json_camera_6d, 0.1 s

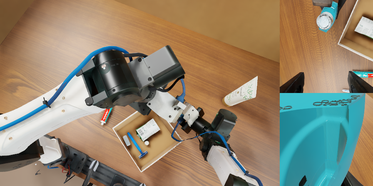R 143 60 719, -63 -52 57, 64 -77 2, 35. L 38 1 515, 31 8 95, -51 85 10, 53. Camera 778, 0 -29 -96
{"right": {"position": [0.143, 0.060, 0.719], "rotation": [-0.432, -0.379, -0.818, 0.641, -0.767, 0.016], "gripper": 0.035}, "left": {"position": [0.038, 0.001, 0.515], "rotation": [0.799, 0.517, -0.308, -0.513, 0.852, 0.100], "gripper": 0.053}}

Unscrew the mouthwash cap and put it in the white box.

{"right": {"position": [0.143, 0.042, 0.698], "rotation": [-0.439, -0.293, -0.849, 0.615, -0.788, -0.046], "gripper": 0.030}, "left": {"position": [0.079, 0.009, 0.510], "rotation": [0.529, 0.808, -0.259, -0.792, 0.580, 0.193], "gripper": 0.060}}
